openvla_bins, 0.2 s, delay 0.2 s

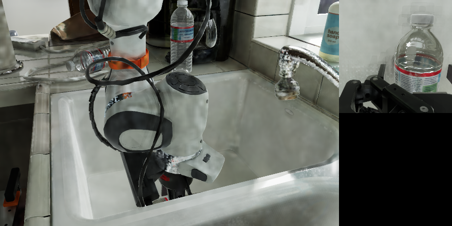R 4 226 708, -6 81 59, -29 -58 76, 88. Camera 309, 0 -89 -46

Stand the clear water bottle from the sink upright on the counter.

128 128 128 128 128 128 255
